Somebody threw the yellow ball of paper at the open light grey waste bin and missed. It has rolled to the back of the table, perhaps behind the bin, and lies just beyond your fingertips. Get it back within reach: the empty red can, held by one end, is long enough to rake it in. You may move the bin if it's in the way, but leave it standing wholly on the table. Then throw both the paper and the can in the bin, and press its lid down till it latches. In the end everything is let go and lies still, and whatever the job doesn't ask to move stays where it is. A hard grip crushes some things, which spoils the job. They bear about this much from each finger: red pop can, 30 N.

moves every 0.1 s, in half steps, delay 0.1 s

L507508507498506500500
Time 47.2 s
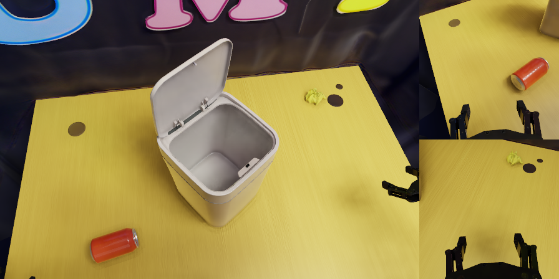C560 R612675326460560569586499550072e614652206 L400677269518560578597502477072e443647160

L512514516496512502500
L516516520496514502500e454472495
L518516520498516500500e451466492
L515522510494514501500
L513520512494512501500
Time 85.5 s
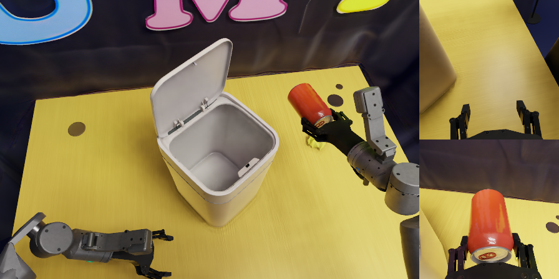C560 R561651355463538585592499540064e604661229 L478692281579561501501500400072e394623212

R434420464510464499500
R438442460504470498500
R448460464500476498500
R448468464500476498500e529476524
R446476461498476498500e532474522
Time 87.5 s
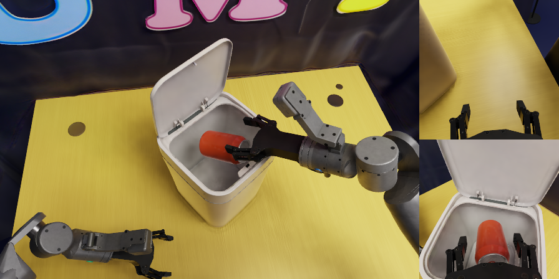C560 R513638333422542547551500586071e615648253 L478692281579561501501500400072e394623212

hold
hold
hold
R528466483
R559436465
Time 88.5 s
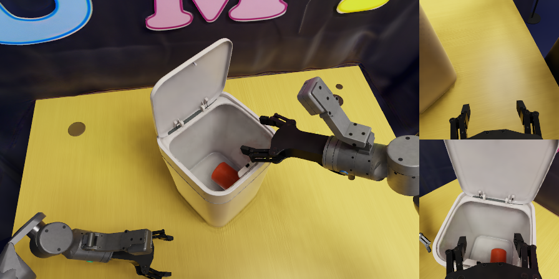C560 R520630328422542546551500586072e621645251 L478692281579561501501500400072e394623212

hold
hold
hold
R524510517498506500500
R546518534494512499500
R559524543492516499500
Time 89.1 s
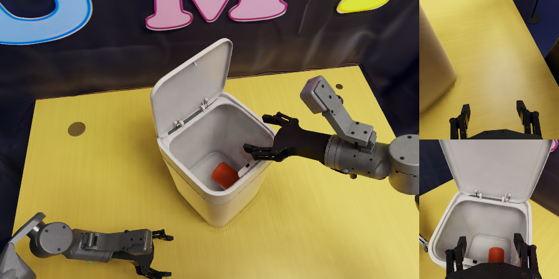C560 R523631330423543548553501585072e622644250 L478692281579561501501500400072e394623212

R537514527494510499500e525476491
R535516526494510499500e529472493
R550522538494514497500
R557526543492516499500
R537514527494510499500
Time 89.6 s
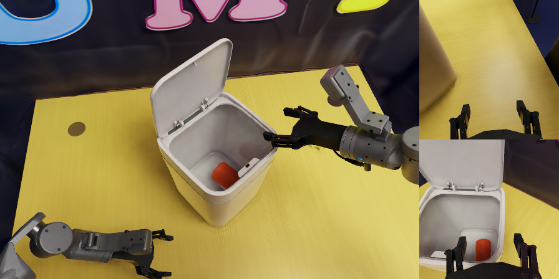C560 R535636339429546554563505578072e627640248 L478692281579561501501500400072e394623212

R537516527494510499500e521476494
R548522536494514499500e525470493
R559532543492516497500
R534522522494510499500
R532522522496510498500
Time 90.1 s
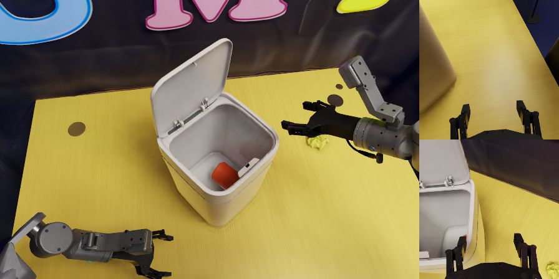C560 R546641348436550559571509570072e630636247 L478692281579561501501500400072e394623212

R543532529494512497500e514480498
R550538534492514497500e516476498
R551546530493514495500
R547548530493512495500
R545550528493512495500
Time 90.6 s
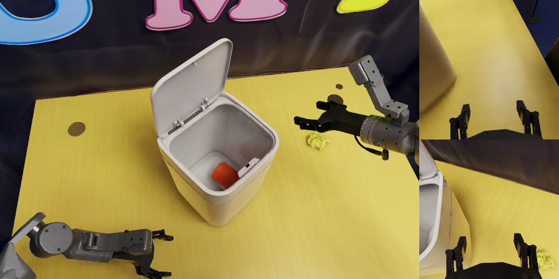C560 R557649355444554562578510561072e632633246 L478692281579561501501500400072e394623212

R542552523495512495500
R540554523495512493500
R536562518493510493500e502498504
R532562518493510495500e500498504
R534562516493510493500
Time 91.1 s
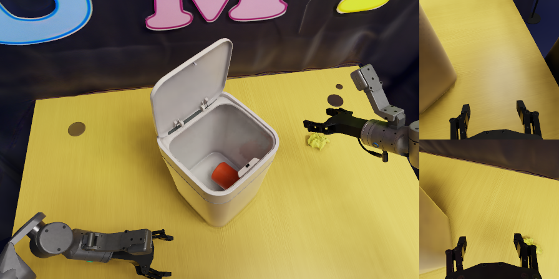C560 R567664361453561564585509553072e632634246 L478692281579561501501500400072e394623212

R534562516495510491500
R519538508497506496500
R517540508496506498500
R526552515497508496500
R531566514493510493500
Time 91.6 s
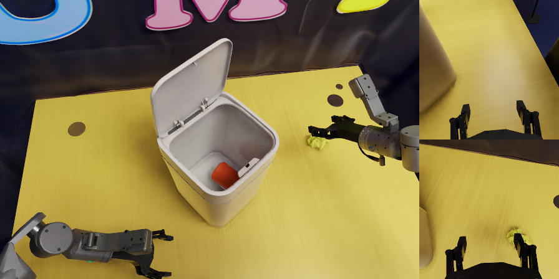C560 R575676365462566565589506546072e630635247 L478692281579561501501500400072e394623212

R519540508497506496500
R517540510497504496500
R526554515495508493500
R527560513495510495500
R517538510496506498500
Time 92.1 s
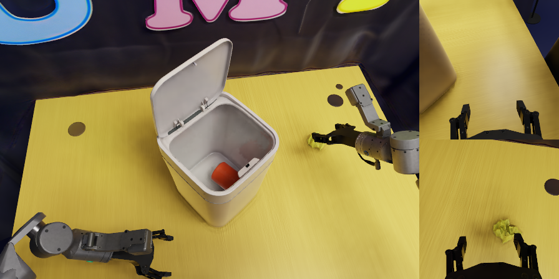C560 R582690368470571564592503539072e628638249 L478692281579561501501500400072e394623212

R515532508497504496500
R515530508498504496500
R511530505498504498500
R509526505498504498500
R507520507
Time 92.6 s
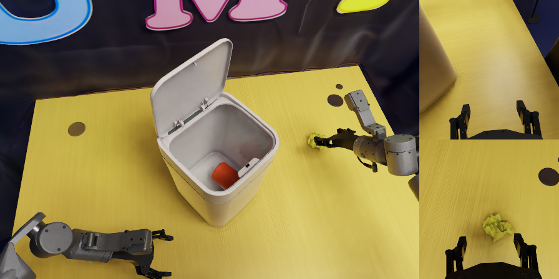C560 R586698370475573564594501535072e626639251 L478692281579561501501500400072e394623212

R505516505498502498500
R504512502
R502510502
R504510502498502500500
R502510504e488512501
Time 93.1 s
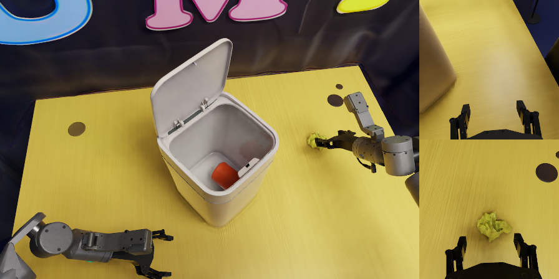C560 R588702371477574563594500534072e624640252 L478692281579561501501500400072e394623212

R502510504e490512501
R502506502
R502504500
hold
hold
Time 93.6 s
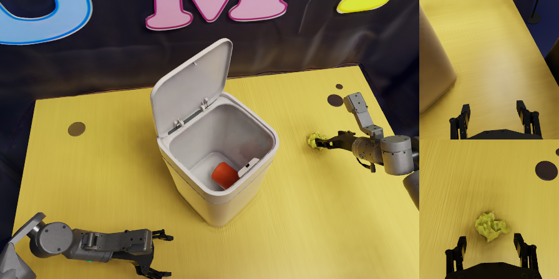C560 R589703371478575563594500534072e623642253 L478692281579561501501500400072e394623212

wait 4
R499528512
R499550522
R498554520
R498528514
R496520514
R494520517
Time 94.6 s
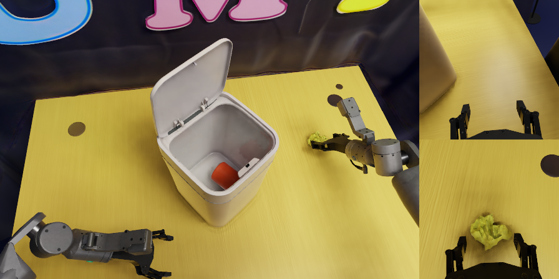C560 R589713375478575563594500533072e618644257 L478692281579561501501500400072e394623212

R492524515
R492518513
R495514511
R497510510
R497508508
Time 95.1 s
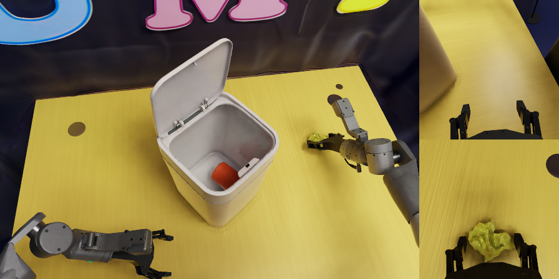C560 R588718378478575563594500533072e614645260 L478692281579561501501500400072e394623212

R495508507
R495508507
R495508507
R497506508
R498502504
